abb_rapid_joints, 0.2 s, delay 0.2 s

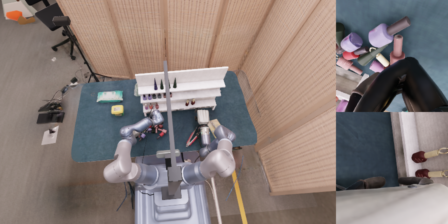R joints 47 -105 -14 -77 -37 108 -18, 438 -209 110, 52 50 -69, 82 -7 56, 22, tips -11 94 114, -30 115 140, -36 77 107, -45 70 82, -59 66 70. L joints -73 -118 -69 -55 -32 118 27, 358 231 50, 53 -8 -85, -30 91 -28, 36, tips 0 89 119, 17 121 146, 21 79 91, 37 76 80, 50 77 62. Camera -143 14 1289, 46 -1 -89, -4 -100 0
T_ROB_R: MoveAbsJ [47.1,-105.3,-14.4,-77.2,-37.0,108.0,-17.6], vmax, fine, tool0;
T_ROB_R: g_MoveTo 21.8;
T_ROB_R: Set_thumb [-11.1,94.0,114.0];
T_ROB_R: Set_index [-30.2,115.5,139.7];
T_ROB_R: Set_middle [-36.3,76.7,106.9];
T_ROB_R: Set_ring [-45.4,69.6,81.5];
T_ROB_R: Set_little [-58.9,66.0,69.6];
T_ROB_L: MoveAbsJ [-72.7,-117.7,-69.3,-55.2,-32.3,118.5,27.3], vmax, fine, tool0;
T_ROB_L: g_MoveTo 35.7;
T_ROB_L: Set_thumb [0.1,89.4,118.8];
T_ROB_L: Set_index [16.8,120.9,145.8];
T_ROB_L: Set_middle [21.3,78.9,90.9];
T_ROB_L: Set_ring [36.9,76.1,80.4];
T_ROB_L: Set_little [49.6,77.3,62.0];

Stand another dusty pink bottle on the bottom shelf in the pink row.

T_ROB_R: g_MoveTo 27.7;
T_ROB_R: Set_thumb [-11.0,94.1,113.7];
T_ROB_R: Set_index [-30.1,115.2,139.6];
T_ROB_R: Set_little [-58.9,66.0,69.5];
T_ROB_L: MoveAbsJ [-74.2,-117.6,-61.7,-51.1,-39.1,112.6,24.0], vmax, fine, tool0;
T_ROB_L: g_MoveTo 42.1;
T_ROB_L: Set_thumb [0.0,89.6,118.3];
T_ROB_L: Set_index [16.9,120.3,145.6];
